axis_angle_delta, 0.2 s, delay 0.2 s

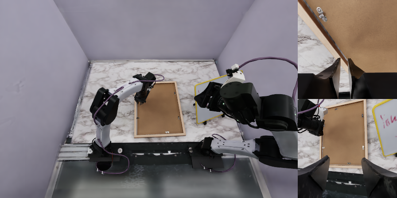R 155 -189 387, 81 21 -55, 2 -94 -33, 60. L 308 98 63, 18 5 -98, -41 -91 -12, 15. Camera -112 42 853, 49 -1 -87, -1 -100 0

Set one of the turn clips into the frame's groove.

right position: 0.0 0.0 0.0; gripper: 6.0
left position: 4.9 1.0 0.1; rotation: 0.04 -0.08 1.00 23.2; gripper: 1.5
